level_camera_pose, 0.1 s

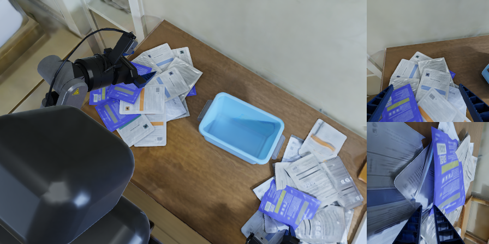R 335 1021 20, 38 63 68, 32 -78 54, 17. L -130 821 512, 59 57 57, 70 -1 -72, 101. Camera 1041, 0 93 36, 100 0 0
R584755255538563568532422554017 L467705378559557557570499428101

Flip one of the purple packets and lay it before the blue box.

R584755255538563567532423555017
